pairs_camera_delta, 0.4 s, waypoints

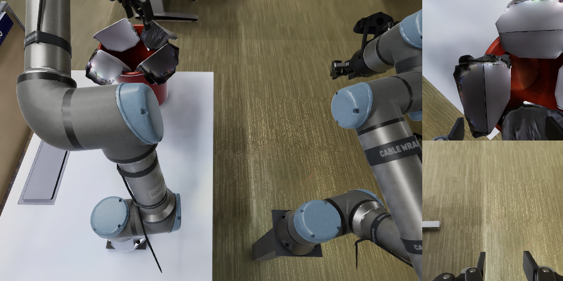R 387 -192 753, 2 2 100, 100 3 -2, 44. L -235 -383 840, -1 49 87, -72 -61 34, 87. Camera 1763, 1 -48 -88

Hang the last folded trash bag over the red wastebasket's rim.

done
